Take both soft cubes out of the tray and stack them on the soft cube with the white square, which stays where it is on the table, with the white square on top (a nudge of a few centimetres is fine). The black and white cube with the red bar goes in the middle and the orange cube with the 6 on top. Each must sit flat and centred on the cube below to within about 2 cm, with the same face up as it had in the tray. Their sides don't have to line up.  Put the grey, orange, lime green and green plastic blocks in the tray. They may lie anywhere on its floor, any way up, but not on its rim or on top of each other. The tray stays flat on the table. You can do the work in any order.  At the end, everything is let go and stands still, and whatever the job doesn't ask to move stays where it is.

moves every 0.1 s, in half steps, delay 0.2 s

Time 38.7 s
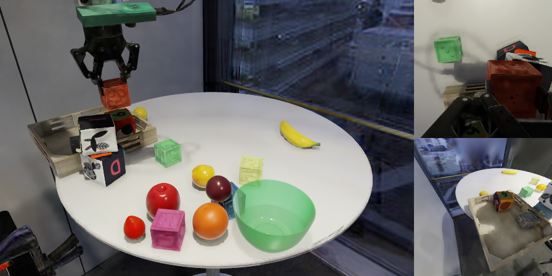C529 R445556405501600502417501445048e382456307

R369536614497516503490
R373552616497516503490
R382582615497516503490
R391604612499514504490
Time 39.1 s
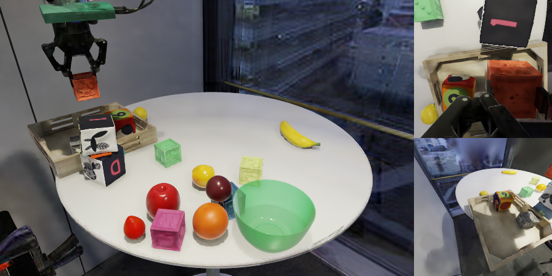C529 R422558420501600501414501449048e382456312

R413632594499512502490
R433650580497512501490
R460654558498510499490
R475650544498508499490
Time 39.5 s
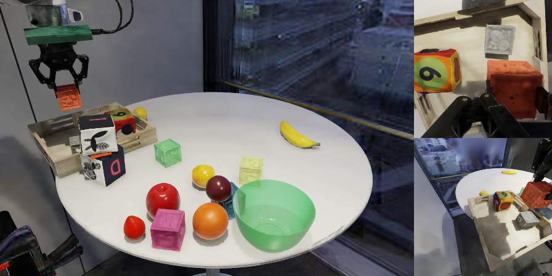C529 R403575434499600501412500452048e386459327

R490626528498508499490
R498602518500506500490
R502574513
R502554511
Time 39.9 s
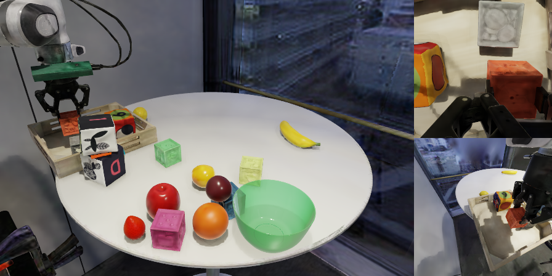C529 R400596438498600499411498454048e390464340

R502538505501506496490
R504528501501506496490
R503518499501504496490
R503512499
